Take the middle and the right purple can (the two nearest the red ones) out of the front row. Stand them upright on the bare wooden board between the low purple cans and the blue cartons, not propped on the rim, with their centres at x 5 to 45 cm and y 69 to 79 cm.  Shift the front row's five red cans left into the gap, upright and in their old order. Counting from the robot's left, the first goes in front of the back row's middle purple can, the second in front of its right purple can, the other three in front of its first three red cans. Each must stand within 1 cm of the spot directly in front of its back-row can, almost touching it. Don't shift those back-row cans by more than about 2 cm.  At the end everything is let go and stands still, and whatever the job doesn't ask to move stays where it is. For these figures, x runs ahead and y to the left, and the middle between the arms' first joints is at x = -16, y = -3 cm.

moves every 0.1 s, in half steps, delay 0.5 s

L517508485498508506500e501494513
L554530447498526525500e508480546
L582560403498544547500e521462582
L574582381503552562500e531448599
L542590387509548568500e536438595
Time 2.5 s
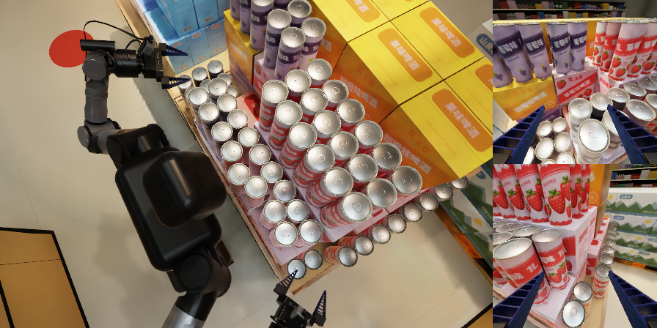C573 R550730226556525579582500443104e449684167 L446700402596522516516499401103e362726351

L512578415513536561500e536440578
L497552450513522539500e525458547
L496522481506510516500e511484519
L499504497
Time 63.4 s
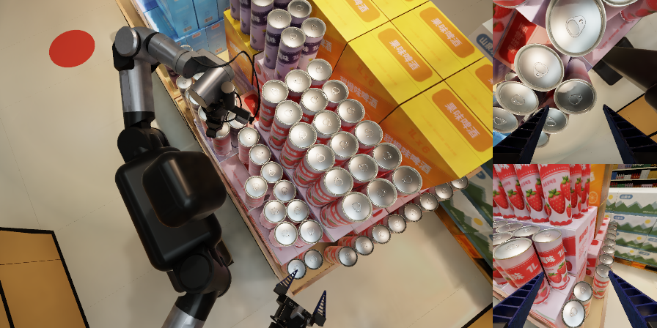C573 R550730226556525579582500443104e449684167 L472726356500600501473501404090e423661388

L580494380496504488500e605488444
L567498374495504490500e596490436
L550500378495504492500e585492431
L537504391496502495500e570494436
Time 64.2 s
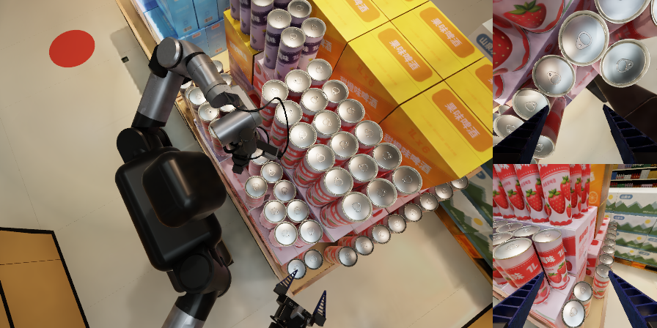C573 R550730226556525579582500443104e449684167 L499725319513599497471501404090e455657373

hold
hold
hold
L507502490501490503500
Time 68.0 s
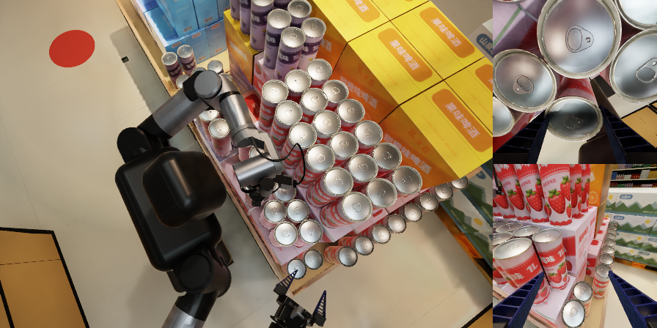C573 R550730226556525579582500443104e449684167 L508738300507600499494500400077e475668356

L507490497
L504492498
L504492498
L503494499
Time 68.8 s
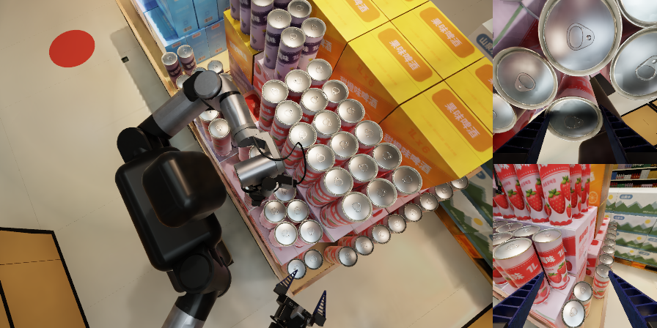C573 R550730226556525579582500443104e449684167 L507737300506600500494500400077e475668356

R496494507492500505500 L491498506501502498490
R493488515484500511500 L481498511
R489488521480498513500 L474500514500504500490
R486490522480498513500 L472502513
R487490520482498512494 L475504517500506500490
R489490521482498512494 L476502518500508500490
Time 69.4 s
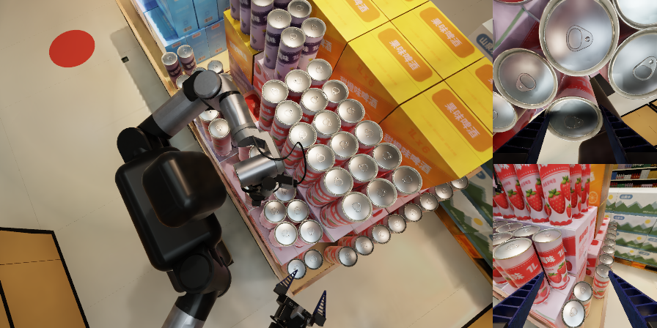C573 R550730226556527578581500442104e449681167 L507736300507600500494500400077e474667357

R489490521481498511494 L478502519500510500490
R486490522481498511500 L479502522499510502490
R486492522484498511500 L480504523499512502490
R488494523484498511500 L482504524499512502490
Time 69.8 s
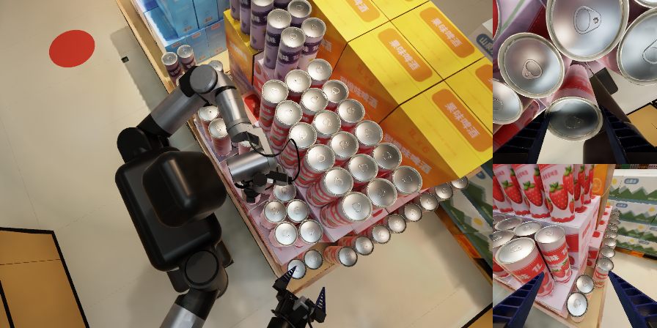C573 R548727230552542574582500442102e450668170 L502735303508600500491501400077e472666361

R488494523485498509500 L482504524500510500490
R488496523485498509500 L482502524500510500490
R488496523486498510500 L482502524499510502490
R487496520486498510500 L482504524499506502490
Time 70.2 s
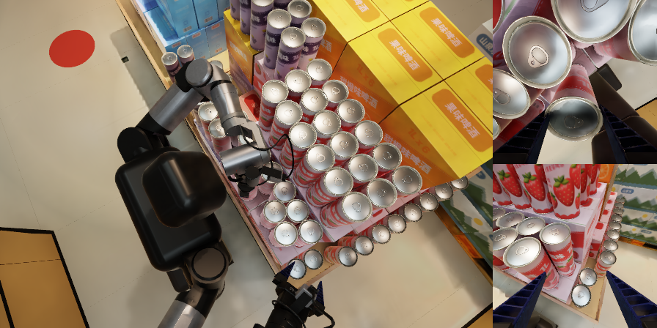C573 R546725233548555568582500442097e453656175 L499735308508600499483500401077e468667366

R487496520487498509495 L482504524501504503490e476490518
R486498522487498509495 L482504524e475486517
R488498523488498507500 L484502525
R488500523488498507500e510488511 L482502524
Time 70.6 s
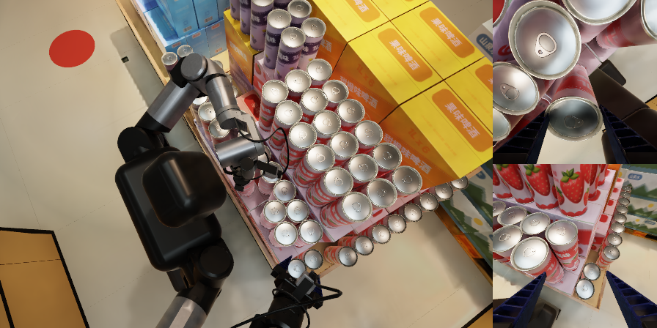C573 R544724238543565563582500443097e455646181 L496735313508600498476500403077e464667371

R489500521488498507500e509494504 L480504523
R486498525490496505500 L482504524
R485502524491498506500 L482504524
R487500527492496505500 L482504524
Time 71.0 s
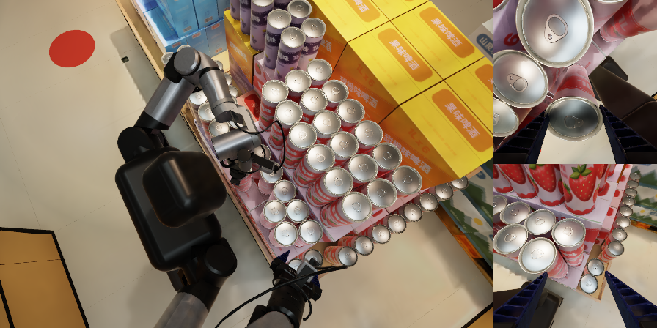C573 R541723242539572557583500444092e458640185 L493735318508600498474500403077e460666375

R491494532493494503500e565602411 L482504524
R491492532493494500500e572582440 L482502524
R490496530494494501500 L480502523e469492515
R488500526493496503500 L482504524e467492514
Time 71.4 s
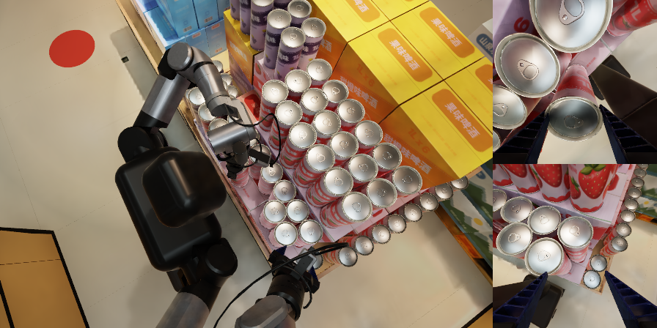C573 R538724245534579551582501443092e462643183 L490735323508600498474500403077e455666379

R488500523492498505500e571534489 L484504525
R488498526492496505500 L484504525
R488498526493496503500 L482506524
R492498523493496503500 L484506525
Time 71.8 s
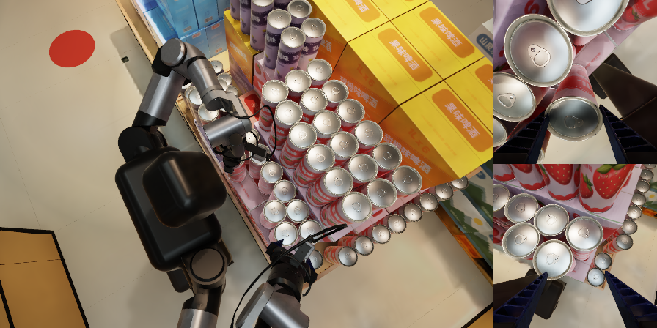C573 R536723251531582548583500445092e474657171 L487735328507600498474500403077e450666382

R489500524492496505500 L488506523
R490498522492498505500 L490508520
R489498524493498503500 L491508513
R492498523493498503500 L492508509
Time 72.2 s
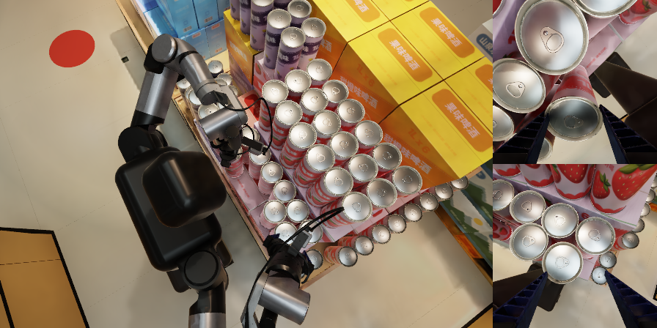C573 R534724255527586543584501445092e488662170 L484735333508600498474500403077e444665385

R490500522491496503500 L495510504
R492498523492498505500 L497510501
R491498525492498505500 L497508498
R490498522493498503500 L496506500
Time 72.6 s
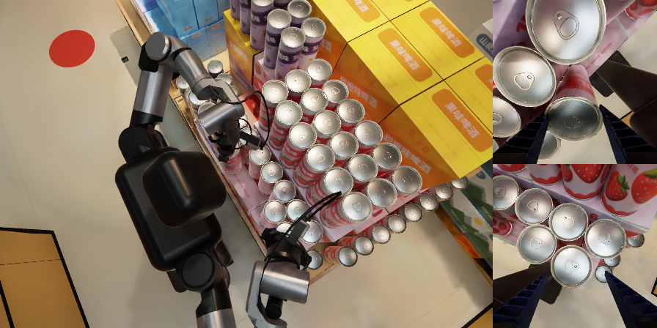C573 R531724260524589538584501446092e500663174 L482736337507600498474500403077e440666387

R489500524493498503500 L498506499499502502514
R490500522492498505500 L498506499500502500514
R489500524492496505500 L496506500499500502510
R489498524492498505500e523478541 L493506500
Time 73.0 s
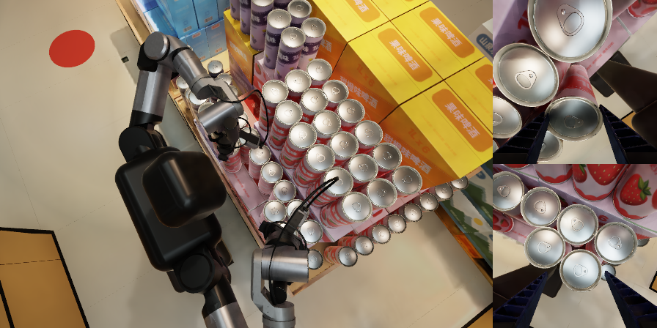C573 R529724264520592533585500447092e511663180 L482737338508600498474500403077e439666387

R491498521493498503495e514472538 L496494500
R494498517493500503495 L498484499
R493500515495500504500 L502480501
R494500513496498502500 L502482501
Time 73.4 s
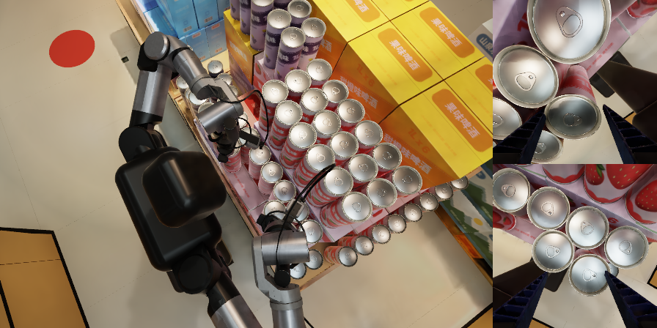C573 R527725269516595528586500449092e518661188 L482737337508600498473500404090e439666387

R494500513496500502500 L502482501
R494500513496500502500e504480524 L502482501
R495500511496498502500e499478521 L502486501
R496500509496500502500 L502488501e494484494
